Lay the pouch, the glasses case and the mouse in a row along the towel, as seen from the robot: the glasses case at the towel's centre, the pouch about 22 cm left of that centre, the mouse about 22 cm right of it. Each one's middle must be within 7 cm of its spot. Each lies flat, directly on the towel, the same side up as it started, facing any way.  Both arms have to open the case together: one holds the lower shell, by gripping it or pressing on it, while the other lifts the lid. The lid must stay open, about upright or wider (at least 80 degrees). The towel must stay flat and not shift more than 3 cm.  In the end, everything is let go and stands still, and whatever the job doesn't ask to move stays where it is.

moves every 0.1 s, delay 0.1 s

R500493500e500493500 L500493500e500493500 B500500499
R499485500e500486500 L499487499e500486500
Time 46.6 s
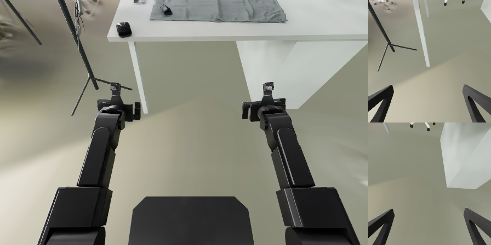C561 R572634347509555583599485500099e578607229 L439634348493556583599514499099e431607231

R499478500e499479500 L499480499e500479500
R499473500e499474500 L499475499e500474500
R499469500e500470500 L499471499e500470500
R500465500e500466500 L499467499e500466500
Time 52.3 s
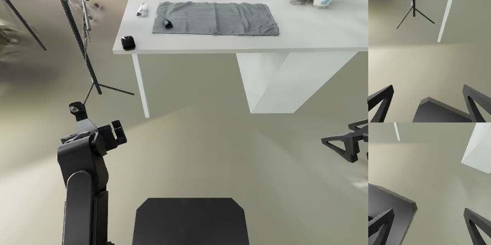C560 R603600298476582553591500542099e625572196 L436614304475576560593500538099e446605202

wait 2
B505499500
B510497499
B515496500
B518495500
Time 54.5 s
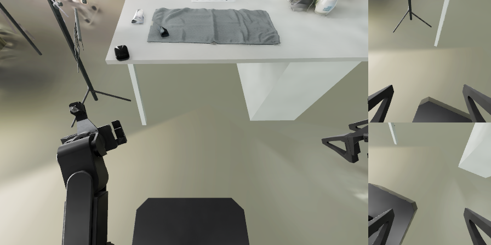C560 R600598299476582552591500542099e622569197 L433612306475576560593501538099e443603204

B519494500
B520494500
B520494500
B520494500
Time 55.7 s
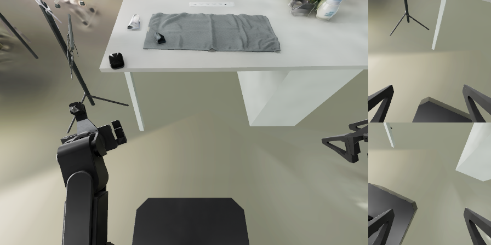C560 R603603299476582552591500542099e625574198 L436617306475576560593501537099e446608205

B520494500
B520494500
B520494500
B520494500
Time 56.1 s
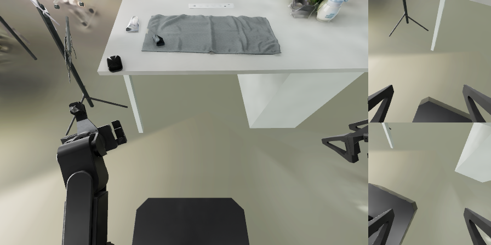C560 R605601299476582552591500542099e628572197 L438614304475576560592501538099e448606203

B520494500
B520494500
B519494500
B519494500
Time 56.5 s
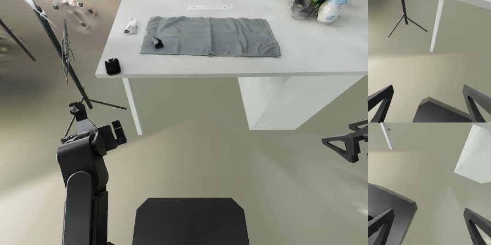C560 R606602297476582552590500543099e628573195 L439616302475576560592501538099e449607201

B519494500
B519494500
B520494500
B520494500
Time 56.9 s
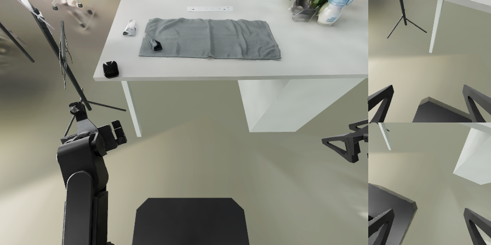C560 R599601300476582552591500542099e621572198 L432615306475576560593501538099e442606205

B520494500
B520494500
B520494500
B520494500
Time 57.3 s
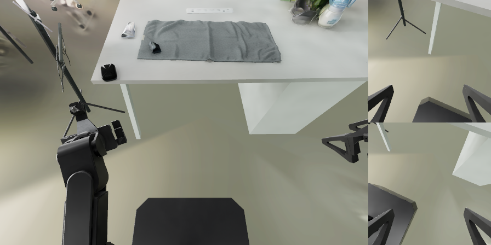C561 R604600296476582552591500543099e627571195 L437614302475576560592501538099e447605200

B520494500
B519494500
B519494500
B519494500
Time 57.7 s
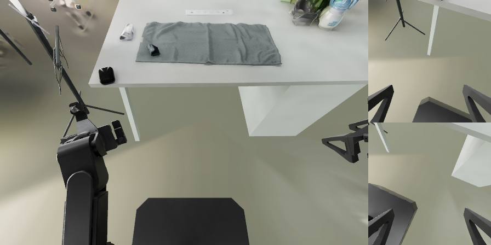C561 R601602300477582553591500541099e622573198 L434615308476576560593501537099e443607206

B519494500
B520494500
B520494500
B520494500
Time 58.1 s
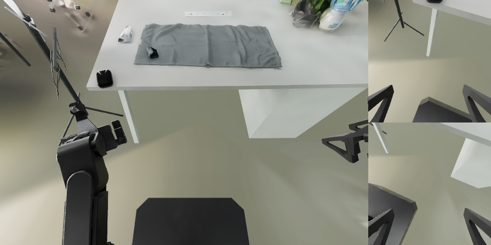C561 R605598296477582553591500541099e626569194 L438612304476576560593501537099e446603202

B520494500
B520494500
B519494500
B519494500
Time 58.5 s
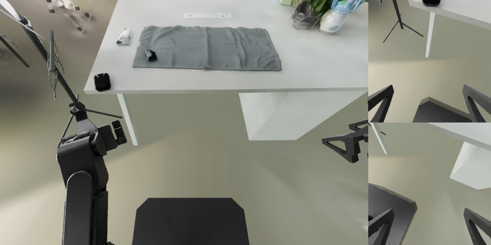C560 R602601302476582552591500542099e624572200 L435614308475576560593501538099e444606206

B519494500
B520494500
B520494500
B520494500
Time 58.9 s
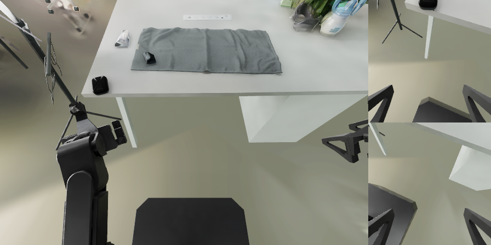C560 R603601305476582553591500541099e624573203 L436615312476576560593501537099e445607211

B520494500
B520494500
B519494500
B519494500
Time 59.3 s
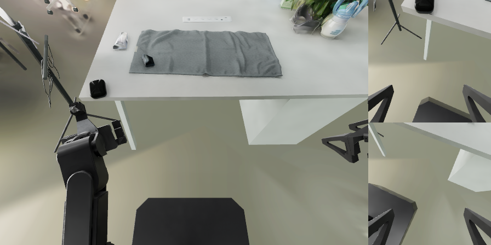C561 R605602298476582552591500542099e627573197 L438615304475576560593501538099e447607203

B519494500
B519494500
B520494500
B520494500
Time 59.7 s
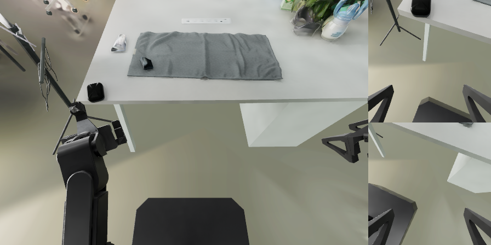C560 R604602299476582552591500542099e625573197 L436615306475576560593501537099e446607204

B520494500
B520494500
B520494500
B520494500
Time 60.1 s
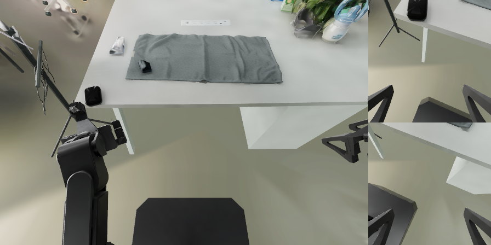C560 R602601303476582552590500543099e625572202 L435614308475576560592501538099e445606207

B520494500
B520494500
B519494500
B519494500
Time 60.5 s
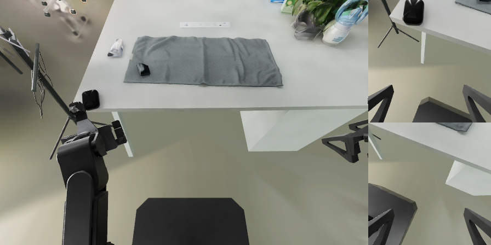C560 R606601301476582552591500542099e628572199 L439615308475576560593501537099e449606206

B519494500
B519494500
B520494500
B520494500
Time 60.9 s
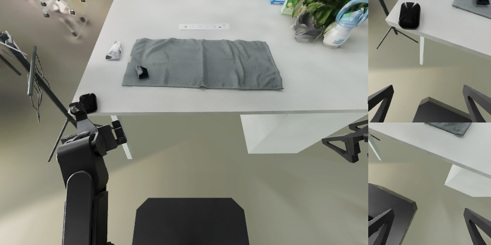C561 R602603299476582553591500541099e623574197 L435616306476576560593501537099e443608204

B520494500
B520494500
B520494500
B520494500
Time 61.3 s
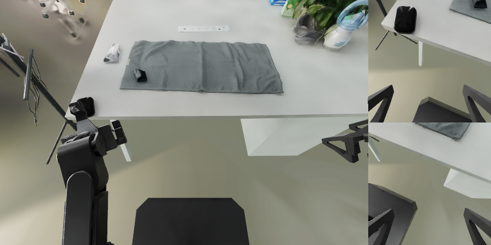C560 R603598301476582552591500542099e625569199 L436611307475576560593501538099e446603205

B520494500
B519494500
B519494500
B519494500
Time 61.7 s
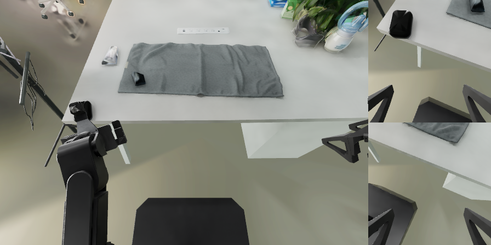C560 R604598303476582552591500542099e625569201 L437611310475576560593501537099e446603208

B519494500
B520494500
B520494500
B520494500
